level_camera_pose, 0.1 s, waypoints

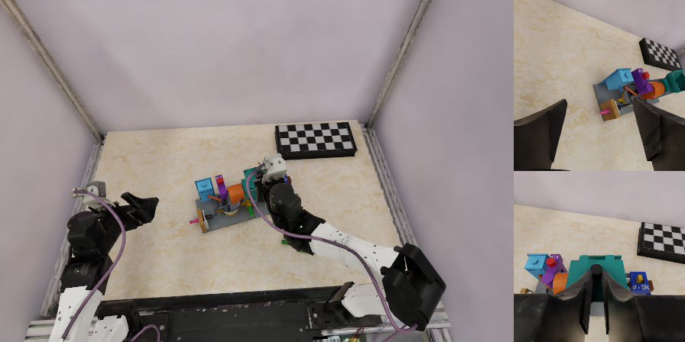R 8 731 484, -32 12 94, 95 3 32, 15. L -328 746 399, 16 25 95, 88 -48 -2, 90. Camera 983, 0 83 56, 100 0 0
R502683371468512594595503532015 L418687350516525595588452498090

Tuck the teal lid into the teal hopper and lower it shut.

R503689372471514595596500530000 L418687350518526595588452497090
